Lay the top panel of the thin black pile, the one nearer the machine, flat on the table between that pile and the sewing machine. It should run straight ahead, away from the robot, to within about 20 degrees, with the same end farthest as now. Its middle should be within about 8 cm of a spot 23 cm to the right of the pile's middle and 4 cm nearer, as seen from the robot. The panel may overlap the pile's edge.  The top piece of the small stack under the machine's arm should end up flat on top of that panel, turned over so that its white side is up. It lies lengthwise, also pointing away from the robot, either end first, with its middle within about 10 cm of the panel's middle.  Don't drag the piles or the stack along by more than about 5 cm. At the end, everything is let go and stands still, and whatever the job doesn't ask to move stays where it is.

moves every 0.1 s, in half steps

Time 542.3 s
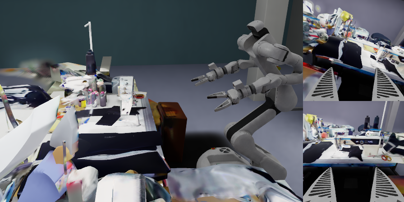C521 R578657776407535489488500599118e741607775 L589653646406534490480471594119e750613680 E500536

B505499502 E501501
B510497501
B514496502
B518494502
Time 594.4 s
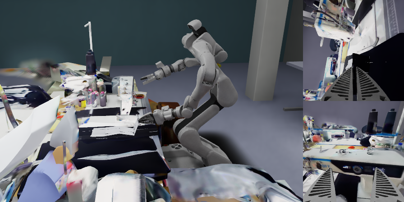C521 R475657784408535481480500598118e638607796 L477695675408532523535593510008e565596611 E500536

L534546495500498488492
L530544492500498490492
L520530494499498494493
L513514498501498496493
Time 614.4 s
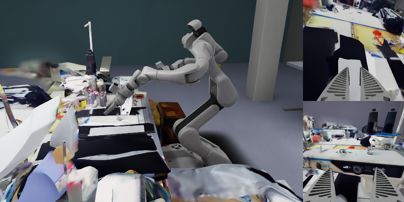C521 R475657783408535481480500598118e637607796 L422675664433572515496476597032e552588613 E500536

done
